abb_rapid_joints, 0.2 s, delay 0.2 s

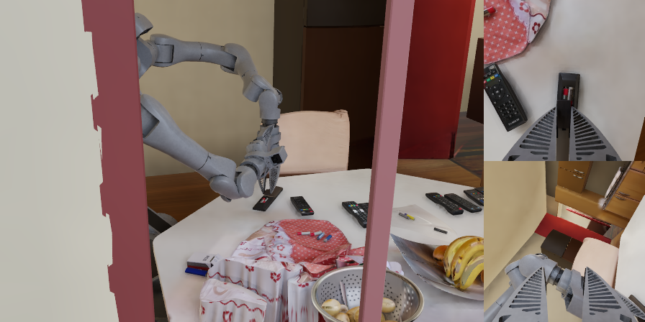R joints 28 -71 -120 -98 126 -10 61, 486 -53 290, 28 95 15, 43 2 -90, 72. L joints -33 36 101 -109 -19 58 -58, 456 62 55, -1 -7 -100, -98 20 -1, 22. Camera 549 -1768 834, -10 93 -34, 99 10 0
T_ROB_R: MoveAbsJ [27.9,-71.0,-119.9,-98.2,125.5,-9.6,61.3], vmax, fine, tool0;
T_ROB_R: g_MoveTo 72.3;
T_ROB_L: MoveAbsJ [-33.4,36.0,100.9,-108.5,-19.2,58.4,-58.4], vmax, fine, tool0;
T_ROB_L: g_MoveTo 21.7;

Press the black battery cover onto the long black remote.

T_ROB_R: MoveAbsJ [25.9,-71.0,-119.7,-98.9,128.8,-8.2,63.1], vmax, fine, tool0;
T_ROB_R: g_MoveTo 74.1;
T_ROB_L: MoveAbsJ [-35.0,32.9,102.5,-108.2,-18.2,59.4,-59.8], vmax, fine, tool0;
T_ROB_L: g_MoveTo 17.3;
